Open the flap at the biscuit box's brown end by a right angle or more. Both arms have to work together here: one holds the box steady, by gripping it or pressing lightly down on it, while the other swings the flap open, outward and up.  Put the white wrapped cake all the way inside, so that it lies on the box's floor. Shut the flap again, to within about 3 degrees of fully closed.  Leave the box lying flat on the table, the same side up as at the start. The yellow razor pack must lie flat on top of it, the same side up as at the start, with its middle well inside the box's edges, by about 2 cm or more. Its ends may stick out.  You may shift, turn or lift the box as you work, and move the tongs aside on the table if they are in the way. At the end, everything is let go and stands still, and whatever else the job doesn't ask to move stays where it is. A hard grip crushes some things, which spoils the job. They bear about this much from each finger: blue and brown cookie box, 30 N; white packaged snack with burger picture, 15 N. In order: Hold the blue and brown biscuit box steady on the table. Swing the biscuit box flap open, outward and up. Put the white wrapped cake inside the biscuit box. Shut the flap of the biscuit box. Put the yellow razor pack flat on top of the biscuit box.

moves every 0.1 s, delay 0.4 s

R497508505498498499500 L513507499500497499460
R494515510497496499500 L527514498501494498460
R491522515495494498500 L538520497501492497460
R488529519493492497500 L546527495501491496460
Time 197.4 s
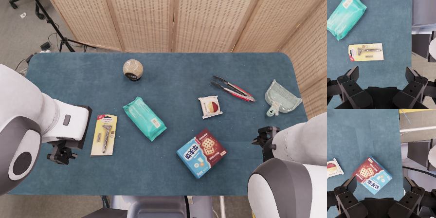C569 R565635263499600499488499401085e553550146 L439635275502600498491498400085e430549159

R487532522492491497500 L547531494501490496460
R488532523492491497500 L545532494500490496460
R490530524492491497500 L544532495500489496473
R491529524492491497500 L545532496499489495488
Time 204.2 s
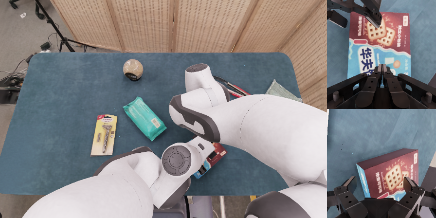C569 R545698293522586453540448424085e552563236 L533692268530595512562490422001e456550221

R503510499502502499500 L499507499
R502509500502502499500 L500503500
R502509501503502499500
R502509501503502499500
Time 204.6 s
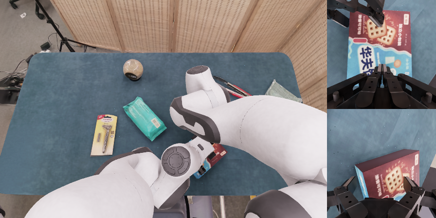C569 R546700292522585453540448424085e553563236 L533694268530595512562490422001e457551222

R501509500502502499500
R501507499
R501505500
R500503501
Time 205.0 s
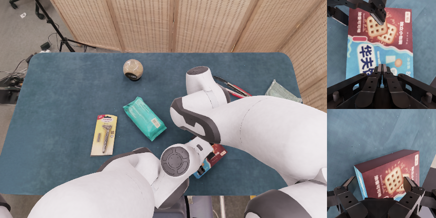C569 R546700292522586453540449424085e553563236 L533695267530595512562490422001e457551223

hold
hold
hold
hold
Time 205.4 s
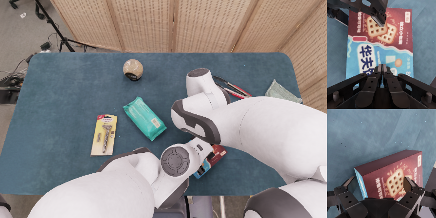C569 R547702291522586454539449423085e553563237 L533695267530595512562490422001e457551223

R501499499 L501501500
R503499497 L501502500
R506499495 L501502500
R508499493 L501502500
R508499493 L501502500
R508498493 L501502500
R509497494 L501502500
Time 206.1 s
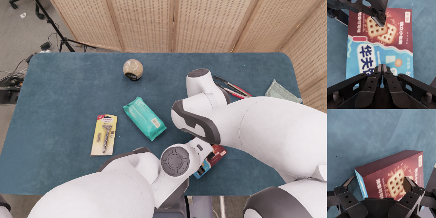C569 R547702291522586454538449423085e553563237 L533695267530595512562490422001e457551223

R510496494 L501502500
R511496495 L500502501
R511496495 L500502501
R512496495 L500502501
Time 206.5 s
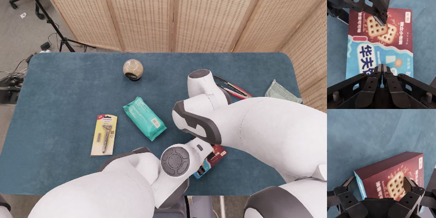C569 R548703291522586454538449423085e553563237 L533695267530595512562490422001e457551223

R513496495 L500502501
R514496495 L499502500
R514496495 L499502500
R515496496 L499502500
